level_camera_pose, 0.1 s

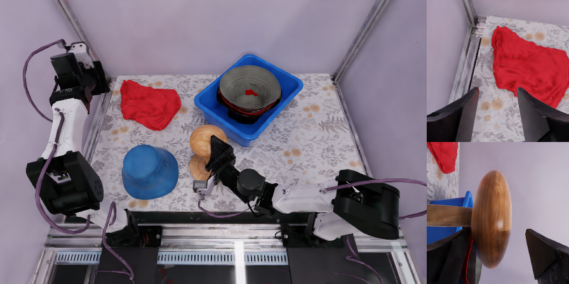R -13 641 364, -70 0 71, -2 -100 -2, 71. L -416 588 594, -15 45 88, 99 0 17, 50. Camera 859, -2 86 51, 100 2 0
R497660341430500571498400498071 L396647399485545588599500517050

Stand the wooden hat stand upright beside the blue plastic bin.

R497663340429501570499400500075
